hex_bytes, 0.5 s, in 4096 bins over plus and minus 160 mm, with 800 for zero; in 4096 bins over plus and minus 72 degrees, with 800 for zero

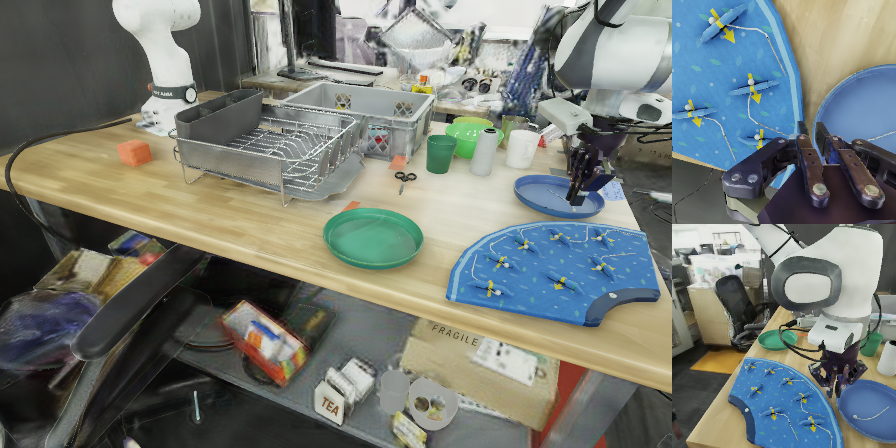R 477 350 656, -2 100 -1, 11 1 99, 16. Camera 414, 1 54 84, 100 -2 0

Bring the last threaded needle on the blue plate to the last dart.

771B3C8037F97F6CAAD1A
